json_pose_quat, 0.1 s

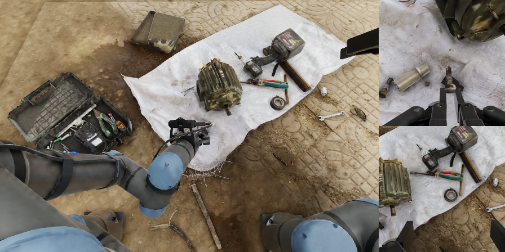R 378 -360 440, 50 2 -86, 1 -100 -2, 88. L 342 -17 80, 63 -26 -73, -10 -96 26, 12. Camera 66 -2 746, 42 2 -91, 2 -100 -1
{"right": {"position": [0.378, -0.360, 0.440], "rotation": [0.011, -0.966, -0.001, -0.260], "gripper": 0.088}, "left": {"position": [0.342, -0.017, 0.080], "rotation": [0.139, 0.931, -0.003, 0.338], "gripper": 0.012}}

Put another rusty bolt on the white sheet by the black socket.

{"left": {"position": [0.330, 0.012, 0.076], "rotation": [0.068, 0.946, -0.117, 0.295], "gripper": 0.000}}
